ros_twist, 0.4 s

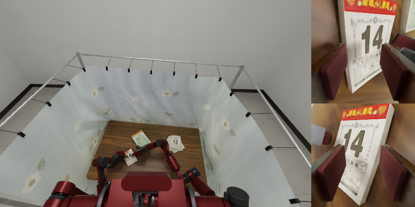R 433 141 41, -4 75 -66, 70 -46 -55, 36. L 389 225 45, 40 -51 -76, 39 -65 65, 36. Camera -66 -11 1236, 69 -2 -72, 0 -100 3

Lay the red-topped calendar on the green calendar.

right_twist: {linear: {x: 0.001, y: 0.000, z: -0.015}, angular: {x: 0.00, y: 0.00, z: 0.00}}
right_gripper: {position: 0.035}
left_twist: {linear: {x: 0.002, y: -0.004, z: -0.014}, angular: {x: 0.00, y: 0.00, z: 0.00}}
left_gripper: {position: 0.035}
